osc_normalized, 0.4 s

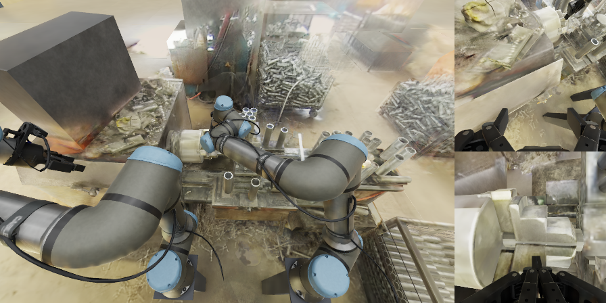R 612 151 1115, 16 18 -97, 2 -98 -18, 0. L 296 618 1325, 35 -38 -85, -50 -85 17, 87. Camera -62 65 1857, 64 1 -77, 3 -100 1

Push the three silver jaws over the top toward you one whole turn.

[-0.081, -0.002, 0.003, -0.002, -0.117, 0.000, 0.99, -0.304, -0.086, -0.408, -0.006, -0.128, 0.016, 0.36]
